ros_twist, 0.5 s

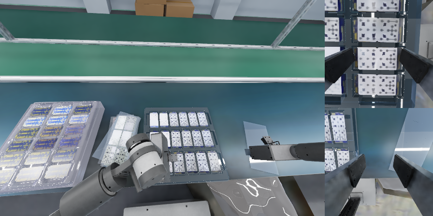R 397 -332 115, 25 -1 -97, -1 -100 0, 48. L 391 18 33, 2 -34 -94, -100 1 -2, 81. Camera 284 90 620, 55 -9 -83, -6 -100 7

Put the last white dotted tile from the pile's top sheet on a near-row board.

right_twist: {linear: {x: 0.000, y: 0.000, z: 0.000}, angular: {x: 0.00, y: 0.00, z: 0.00}}
right_gripper: {position: 0.049}
left_twist: {linear: {x: -0.004, y: 0.000, z: 0.026}, angular: {x: 0.00, y: 0.00, z: 0.00}}
left_gripper: {position: 0.080}
